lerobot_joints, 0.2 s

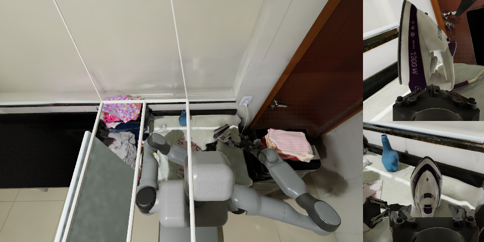R joints 6 -20 -56 122 78 -18 -14, 443 -343 186, 69 39 -61, 49 -87 0, 80. L joints 165 87 -83 -94 -72 -7 -59, 476 -239 70, 74 -63 -26, -68 -66 -33, 0. Camera -105 43 1351, 52 0 -86, -2 -100 -1
{"right_j1.pos": 6.2, "right_j2.pos": -20.0, "right_j3.pos": -55.9, "right_j4.pos": 122.3, "right_j5.pos": 77.9, "right_j6.pos": -18.1, "right_j7.pos": -14.4, "right_grip.pos": 90, "left_j1.pos": 164.9, "left_j2.pos": 87.1, "left_j3.pos": -82.9, "left_j4.pos": -94.0, "left_j5.pos": -72.5, "left_j6.pos": -7.0, "left_j7.pos": -59.3, "left_grip.pos": 0}

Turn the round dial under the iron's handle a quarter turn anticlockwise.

{"right_j1.pos": 5.8, "right_j2.pos": -16.8, "right_j3.pos": -56.7, "right_j4.pos": 121.2, "right_j5.pos": 77.9, "right_j6.pos": -17.6, "right_j7.pos": -12.1, "right_grip.pos": 90, "left_j1.pos": 164.9, "left_j2.pos": 87.1, "left_j3.pos": -82.9, "left_j4.pos": -94.0, "left_j5.pos": -72.5, "left_j6.pos": -7.0, "left_j7.pos": -59.2, "left_grip.pos": 0}
